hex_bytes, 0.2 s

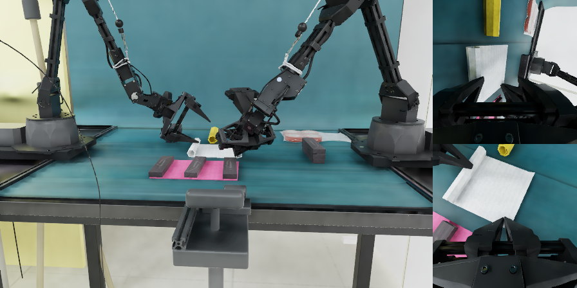R 56 250 939, -27 70 66, 93 0 38, 0. L -46 205 1029, 86 49 12, 49 -87 7, 66. Camera 265, 0 23 97, 100 0 0

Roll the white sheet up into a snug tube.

800800800800800800FFF7F084887580080080001F
